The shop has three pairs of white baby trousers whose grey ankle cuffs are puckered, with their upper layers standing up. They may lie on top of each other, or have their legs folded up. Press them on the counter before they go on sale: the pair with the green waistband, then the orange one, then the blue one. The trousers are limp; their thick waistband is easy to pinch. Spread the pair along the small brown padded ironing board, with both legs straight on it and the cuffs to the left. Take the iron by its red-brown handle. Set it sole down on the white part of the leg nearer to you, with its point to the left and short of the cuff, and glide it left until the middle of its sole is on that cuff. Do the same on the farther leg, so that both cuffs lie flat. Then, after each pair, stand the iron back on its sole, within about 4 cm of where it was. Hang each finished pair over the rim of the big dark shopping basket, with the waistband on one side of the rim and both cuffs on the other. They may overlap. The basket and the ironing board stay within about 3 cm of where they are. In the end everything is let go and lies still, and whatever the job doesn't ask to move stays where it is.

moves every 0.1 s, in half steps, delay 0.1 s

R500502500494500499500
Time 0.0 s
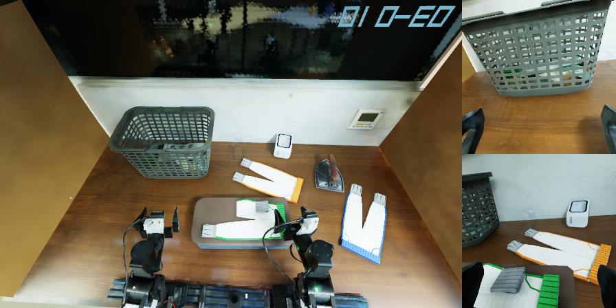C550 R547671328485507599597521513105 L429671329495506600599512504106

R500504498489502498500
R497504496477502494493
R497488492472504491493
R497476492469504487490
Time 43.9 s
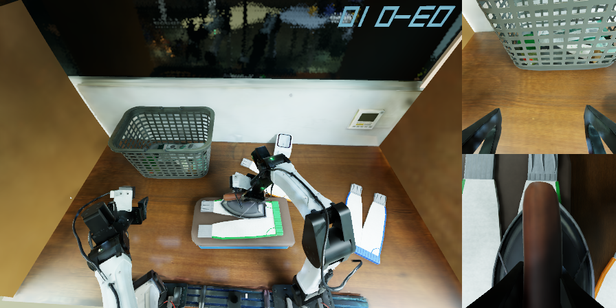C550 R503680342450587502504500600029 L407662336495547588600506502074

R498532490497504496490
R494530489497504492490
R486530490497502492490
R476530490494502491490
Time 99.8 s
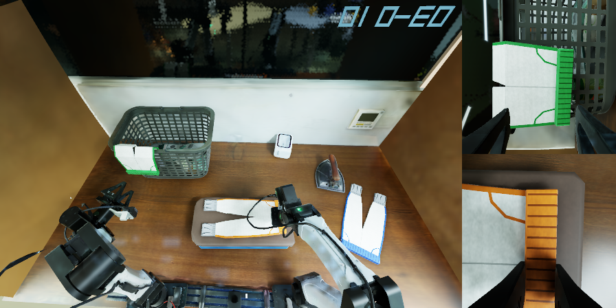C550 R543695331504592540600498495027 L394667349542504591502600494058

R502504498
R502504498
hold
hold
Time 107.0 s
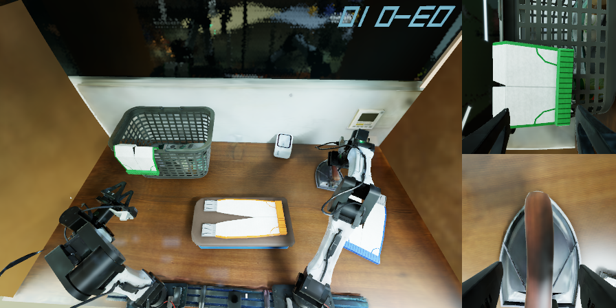C550 R621692394513590542596498474069 L394667349542504591502600494058

R493546495492500503500
R493546495492500503500
R493542493492500503500
R491542493492500503500
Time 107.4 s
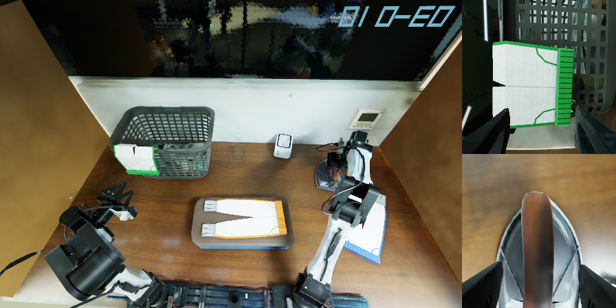C550 R622695395513590542596498474069 L394667349542504591502600494058

R491544493492500503500
R490540492492500503500
R488536490493500505500
R488532488492500503500
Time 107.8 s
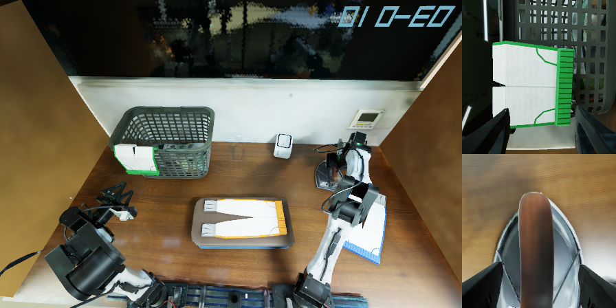C550 R622697396513590542596498474069 L394667349542504591502600494058

R488528488492500503500
R488528488492500503500
R488524488492500503500
R490520492494500503500
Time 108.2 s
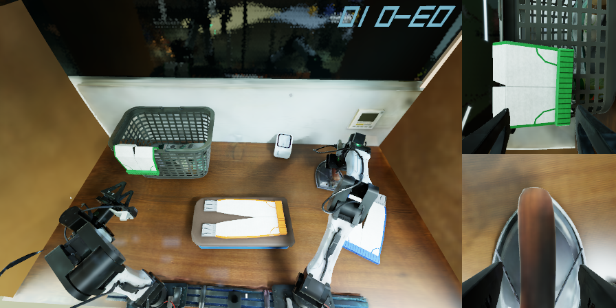C550 R622699395513590541596498474069 L394667349542504591502600494058

R493510495
R495506497
R498502498
hold
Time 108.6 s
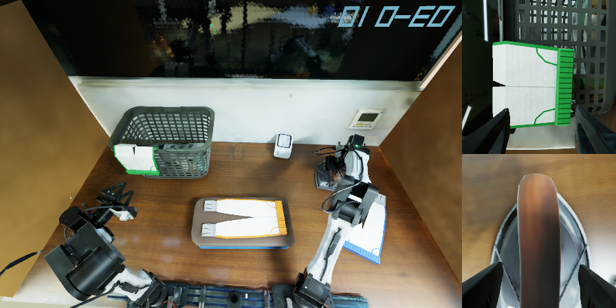C550 R621701394512591539597499474069 L394667349542504591502600494058

hold
hold
R500498500500502500460
R500498500500500500460
R500498500500500500460
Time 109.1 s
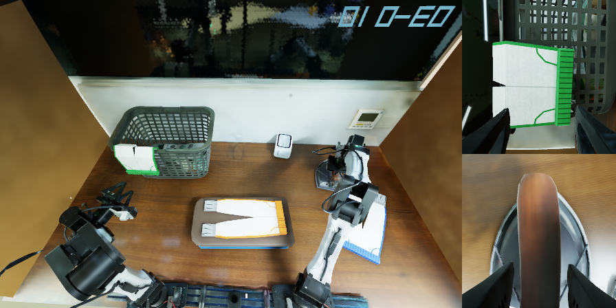C550 R621701394511591539597499474040 L394667349542504591502600494058

R502498500500502500470
R502498500500502498473
R502498500500502498473
R502498500500502500473
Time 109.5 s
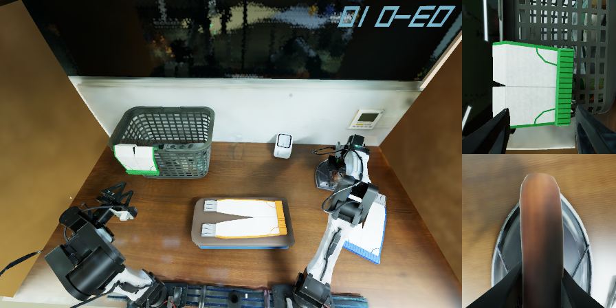C550 R621701394511591539597500474029 L394667349542504591502600494058

R502486500502502500490
R502474500
R498444500508500499490
R496412501511498496490
R482392491511494496490
R469370485513488496490
R458354479517480493490
R466354490521482490490
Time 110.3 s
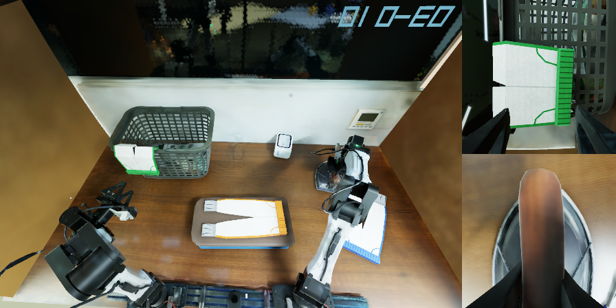C550 R618702390508593534597501475029 L394667349542504591502600494058

R476354504525484490490
R487354518531488489490
R490354524532488486490
R490354524532490486490
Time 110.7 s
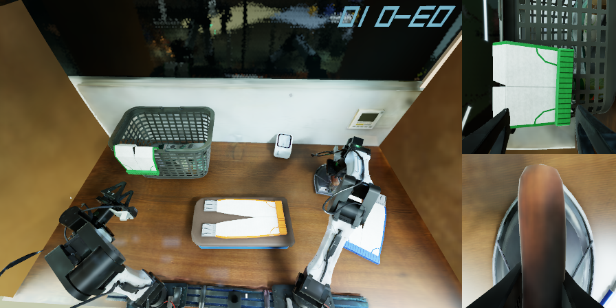C550 R616702386505595530597502477029 L394667349542504591502600494058

R490354524532490486490
R490354524532490488490
R492356526532492488490
R498360525532496488490
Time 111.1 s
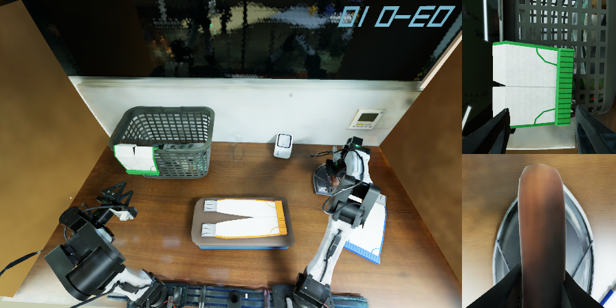C550 R614701386504595530598502481029 L394667349542504591502600494058

R486350511530490487490
R470350491525486490490
R455360475519480491490
R443384465511476494490
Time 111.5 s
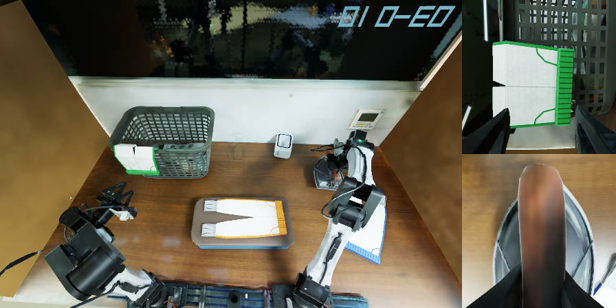C550 R610684386505592539599500488029 L394667349542504591502600494058

R439410464506474497490
R439426466504474497490
R441430466504474499490
R445424465506474497490
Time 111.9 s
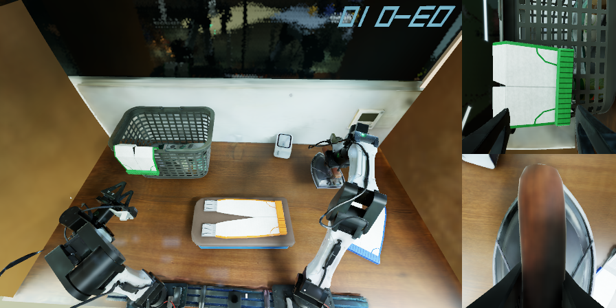C550 R601675380499593538600501500029 L394667349542504591502600494058

R445418465508474497490
R443424463510472496490
R439432464510470498490
R430456459510464500490
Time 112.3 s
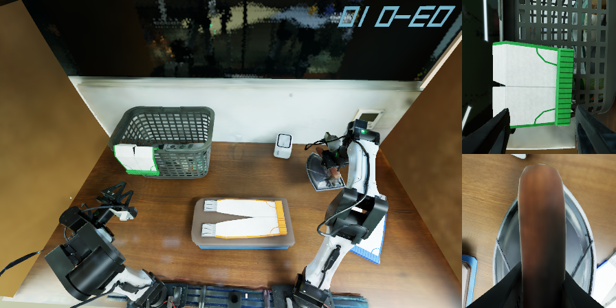C550 R591666374495593537599500513029 L394667349542504591502600494058

R425480454506460501490
R421498453503458504490
R421506457503456504490
R421506457505456503490
